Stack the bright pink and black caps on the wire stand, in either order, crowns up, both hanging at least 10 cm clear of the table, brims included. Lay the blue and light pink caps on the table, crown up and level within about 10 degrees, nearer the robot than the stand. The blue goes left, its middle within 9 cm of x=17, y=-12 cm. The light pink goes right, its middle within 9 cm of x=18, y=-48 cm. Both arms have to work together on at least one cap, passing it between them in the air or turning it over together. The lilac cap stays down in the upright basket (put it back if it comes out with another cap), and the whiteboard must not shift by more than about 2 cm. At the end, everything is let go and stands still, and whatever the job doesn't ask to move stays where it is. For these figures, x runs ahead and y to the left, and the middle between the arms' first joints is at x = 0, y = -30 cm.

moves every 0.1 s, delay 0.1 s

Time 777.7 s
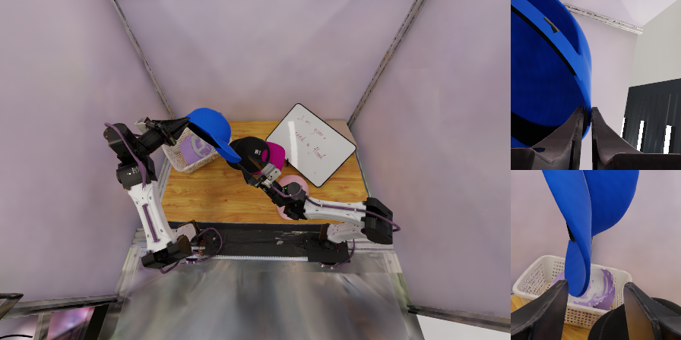C559 R484643349432460561572482568041 L442609368560501580475405520003

R486497507
R487500505
R488501505
R489500506
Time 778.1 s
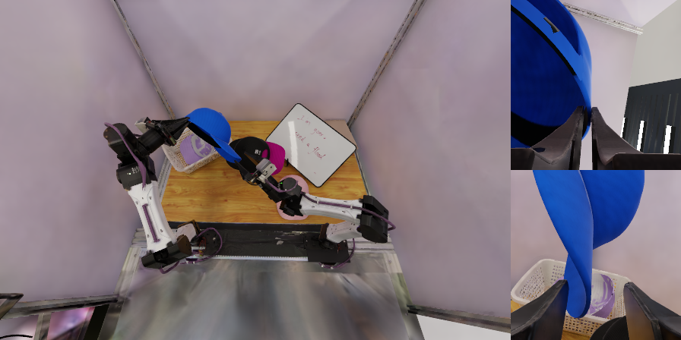C559 R481641351431460561571481568041 L442609368560501580475405520003

R490499507
R490499506
R490500506
R491502504499498500460
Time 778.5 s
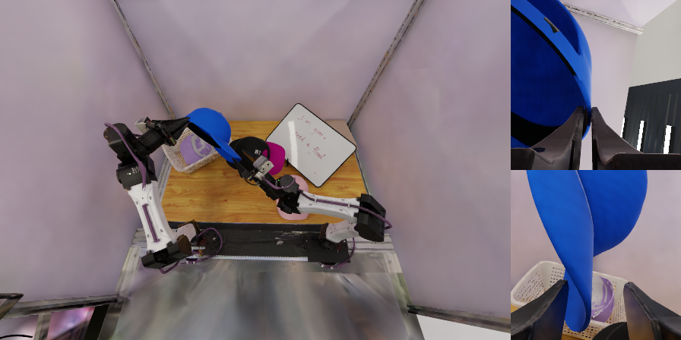C559 R479640353431460560571480568041 L442609368560501580475405520003

R493503503499498500460
R495503502499499501474
R497503502499499501495
R497503502499499501495
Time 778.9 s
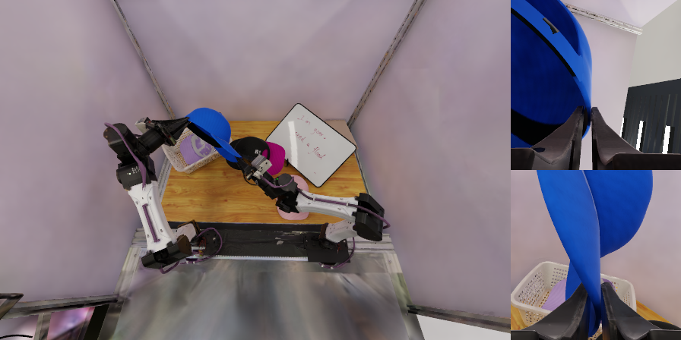C559 R478640353430460560570480568006 L442609368560501580475405521003

R497503502499499501495
R497502502
R497502501
R498502500
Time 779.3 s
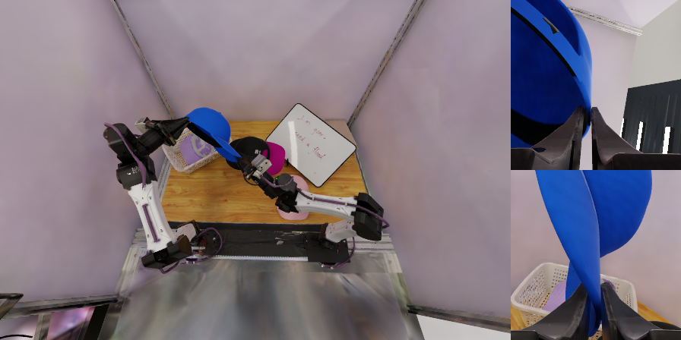C559 R477640354431460560570481568007 L442609368559501580475405520003

R499502500 L502500499
L502500499
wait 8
L500500499500500500527
L500500499500500500527
L490499488500500500524
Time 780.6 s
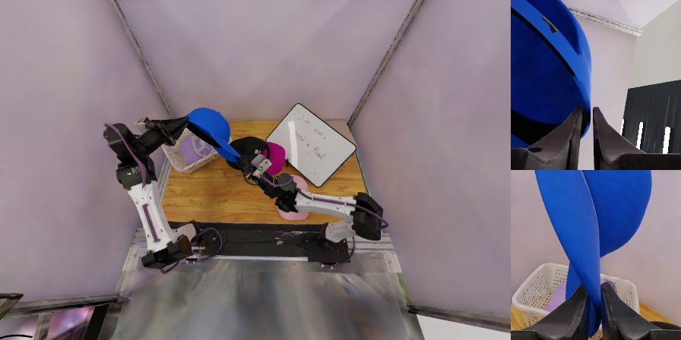C559 R477641354430461560570481569007 L442608367560501580475405520016

R502495499 L479499479
R504493499 L475499477
R505494500 L473494490499500500515
R505493501501502502495 L474490505498504499515
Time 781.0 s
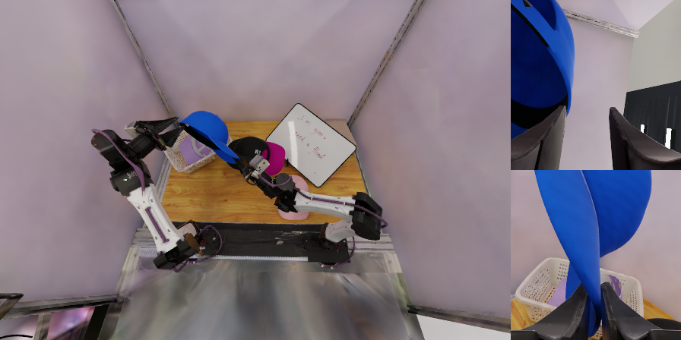C559 R476642354428462559568480570007 L436607362557501582475405518032

R505493500 L471485515498504499511
R503499498504501498495 L465485529
R501504496508499495495 L467487534
R499509495511497492495 L472485535
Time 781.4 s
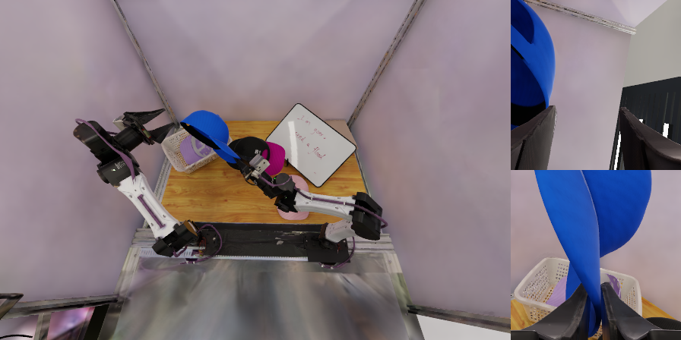C559 R476642354429462560569480570007 L427603367560501580475405520045

R499510495510497492495 L482487524
R497514493513495489495 L490491513
R496516491516494487495 L496496505
R494522489519493484495 L499498503
